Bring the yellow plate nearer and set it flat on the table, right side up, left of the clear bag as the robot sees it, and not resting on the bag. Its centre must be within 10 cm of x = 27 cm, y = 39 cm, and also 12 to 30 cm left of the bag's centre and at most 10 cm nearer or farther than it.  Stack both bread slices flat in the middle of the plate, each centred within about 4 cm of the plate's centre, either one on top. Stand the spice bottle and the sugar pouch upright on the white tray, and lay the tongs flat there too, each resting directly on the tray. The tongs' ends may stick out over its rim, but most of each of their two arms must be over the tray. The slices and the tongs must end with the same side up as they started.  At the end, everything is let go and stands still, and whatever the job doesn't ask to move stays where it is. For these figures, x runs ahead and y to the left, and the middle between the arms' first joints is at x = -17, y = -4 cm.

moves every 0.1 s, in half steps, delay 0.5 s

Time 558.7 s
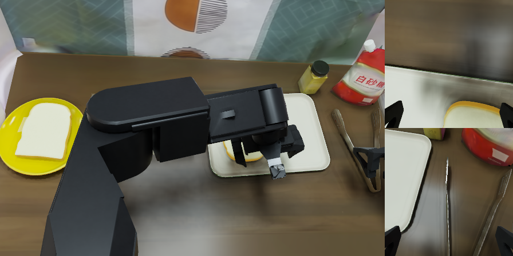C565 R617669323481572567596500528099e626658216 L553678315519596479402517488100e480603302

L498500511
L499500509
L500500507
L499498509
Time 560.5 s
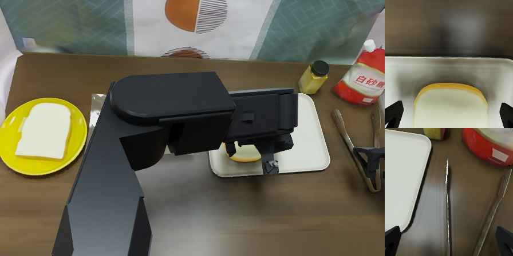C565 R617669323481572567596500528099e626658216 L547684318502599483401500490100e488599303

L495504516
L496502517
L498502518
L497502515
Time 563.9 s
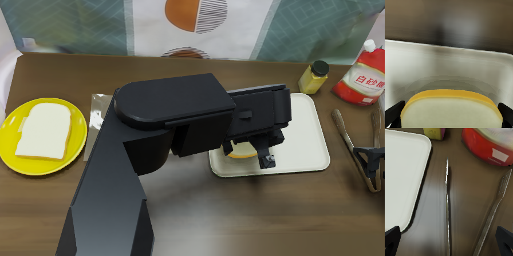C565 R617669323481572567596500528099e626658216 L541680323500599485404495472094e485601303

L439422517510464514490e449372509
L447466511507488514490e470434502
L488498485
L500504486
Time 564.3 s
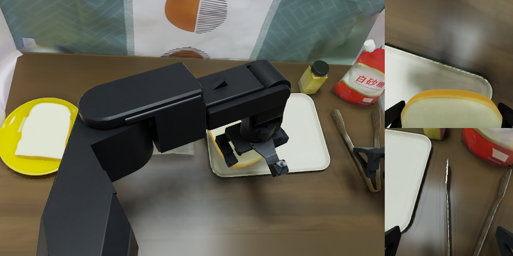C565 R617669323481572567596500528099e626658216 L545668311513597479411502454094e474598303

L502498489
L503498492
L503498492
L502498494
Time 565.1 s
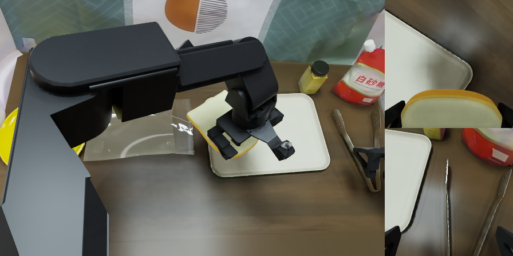C565 R617669323481572567596500528099e626658216 L536658315510598485421499439094e468583305

L502498504501500498490e496504499
L509496508503496495490e491510499
L517492518505490489490e485520497
L526486526506484480490e476532496
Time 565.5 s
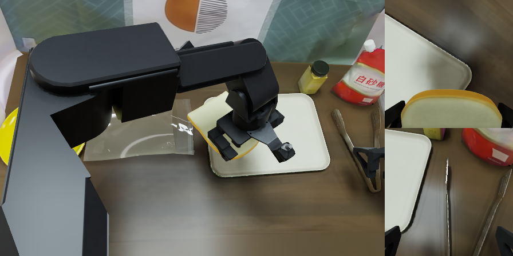C565 R617669323481572567596500528099e626658216 L536658314510598485420499439094e467583305

L526482541508478477490e468544494
L515476553508470477490e459552490
L511474564508462474490e455558485
L499470575509458472490e451564480
L478470588509450472490e447570475
L457472596504442472490e444576468
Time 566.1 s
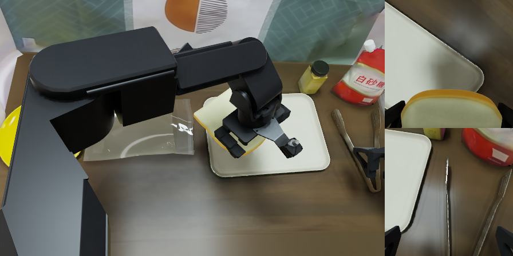C565 R617669323481572567596500528099e626658216 L542656318520598491426510434094e465589304

L429480602502438475490e444578461
L403490604498432477490e444580454
L374500602494428480490e446580448
L347514591492426483490e446580441
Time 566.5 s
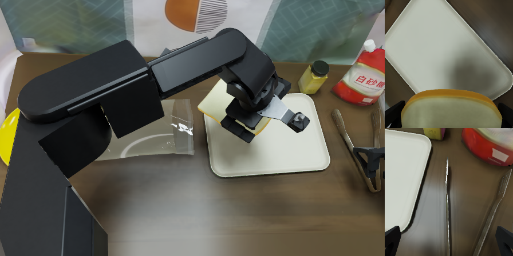C565 R617669323481572567596500528099e626658216 L544650331538592507449527418094e457601300

L325528577488424485490e447576434
L310542557484424487490e449572431
L298552535480424490490e454566427
L293560513478426490490e457562427
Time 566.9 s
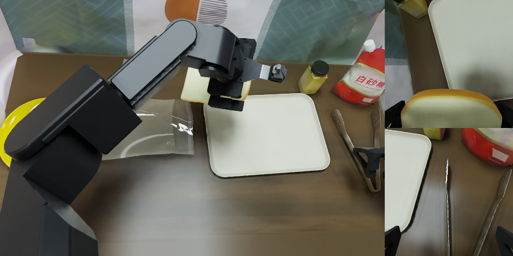C565 R617669323481572567596500528099e626658216 L529646350544586527493533406094e448616292

L295566493477430492490e461554424
L299568474476434494490e466548428
L312566459476438494490e469540430
L329562448477444495490e473534435
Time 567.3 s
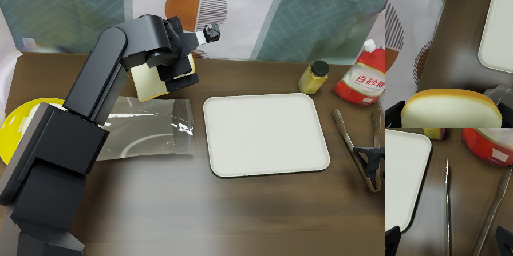C565 R617669323481572567596500528099e626658216 L495652362533585540543524413094e440630280

L347556441479450496490e476528441
L371548442482456495490e481522449
L395540448483466496490e484516459
L420530458488474497490e488510471
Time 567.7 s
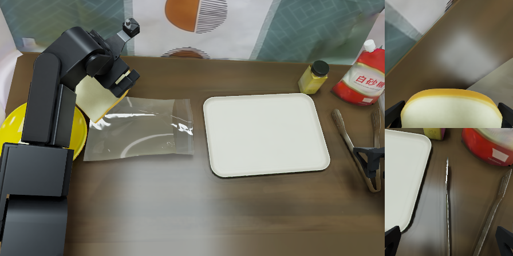C565 R617669323481572567596500528099e626658216 L459664358519590538579510439094e434641266

L444520473491482499490e490504482
L468512484496492499490e492500490
L478508493
L479508491497494501490
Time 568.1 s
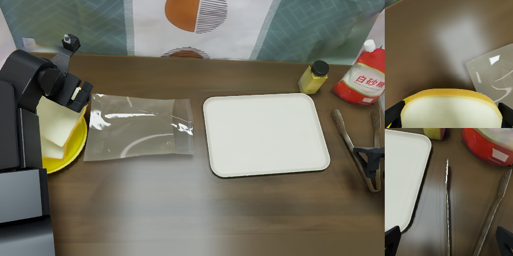C565 R617669323481572567596500528099e626658216 L435672348511594531593501462094e430646257

L479508491496494499490
L481506492
L480506494
L484504495
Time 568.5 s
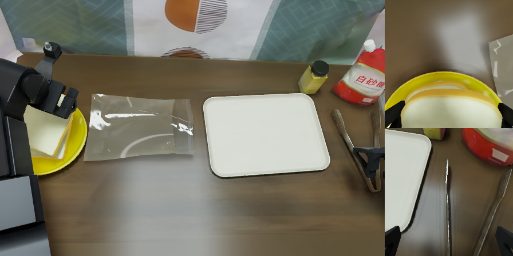C565 R617669323481572567596500528099e626658216 L431674345510595529595500468094e430647254

L491502496
L497502498
hold
hold
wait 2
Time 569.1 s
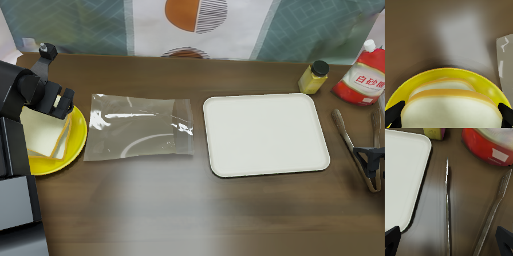C565 R617669323481572567596500528099e626658216 L428675344510595529595499470094e429647254

L497510498499500502490
L496520495496500502490
L497528493494500501490
L499530494494502501490e477484495
L501520496496502502514e476484496
L497510493497502505508
L507504500499502502506
L512502503
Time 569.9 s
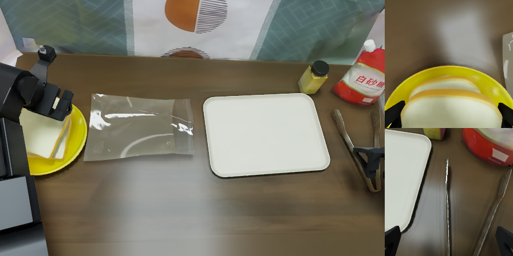C565 R617669323481572567596500528099e626658216 L427677344509596527596499471094e428646253

L511502502
L511502502
L512482503512502496500
L512466503522502493500
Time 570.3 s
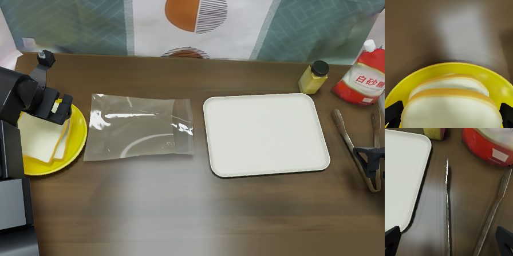C565 R617669323481572567596500528099e626658216 L426680343508596525596499471099e426645252

L520454491530502491500
L523442491537500491500e481514445
L528442487537500491500e480512439
L522444481534502496500
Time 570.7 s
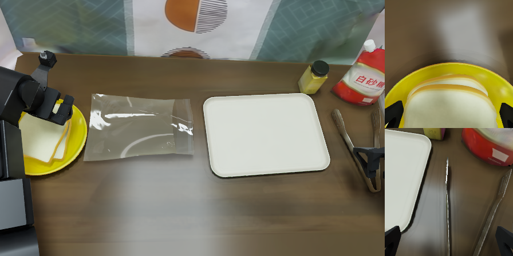C565 R617669323481572567596500528099e626658216 L427680343508596526595500470099e426646251

L522460493522502495500
L508476498510500499500
L507486504
L507484504
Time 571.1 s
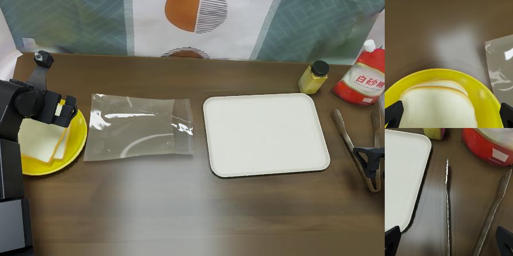C565 R617669323481572567596500528099e626658216 L431673341515588546596499471099e425649243

L507486504
L507486504
L505492503
L503494502
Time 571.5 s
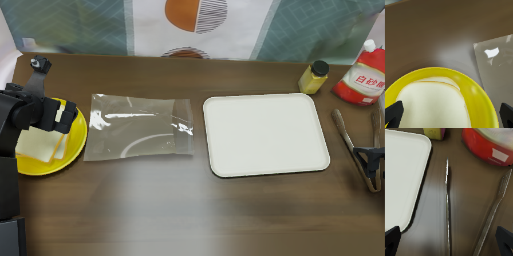C565 R617669323481572567596500528099e626658216 L433670339516584553595500470099e423650238

hold
hold
hold
hold
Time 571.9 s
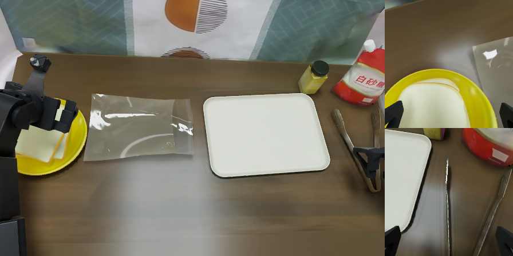C565 R617669323481572567596500528099e626658216 L433668340517583554595500470099e424650238

R496526509498498499460
R494550517492496497460
R495564518487496498460
R492556519491496499471
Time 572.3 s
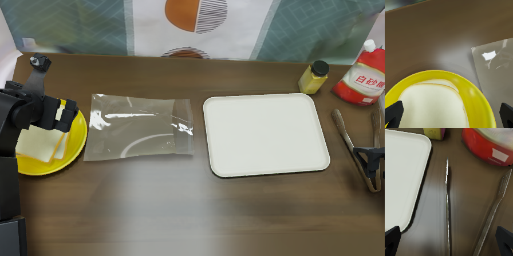C565 R617669323481572567596500528099e626658216 L433668340517582554595500470099e424650238

R495540526496498499487
R494538524
R496538521
R494536517
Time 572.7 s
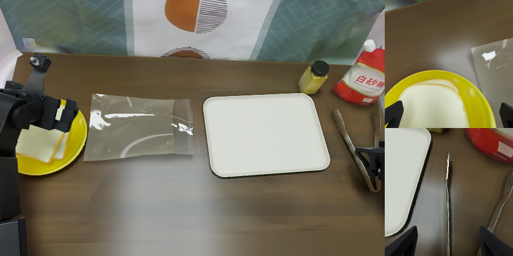C565 R616678323480575563595500530048e627658217 L433668340517582554595500470099e424650238

R496520514500500500466
R495504511500500500466
R496494514502500501481
R496492514
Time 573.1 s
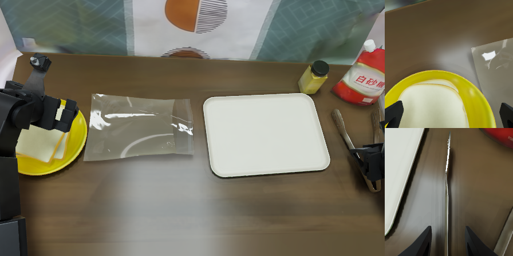C565 R616686326480576561595500531034e626658219 L433668340517582554595500470099e424650238

R494492513
R494492513
R491478503502496501498
R490466493502494501498
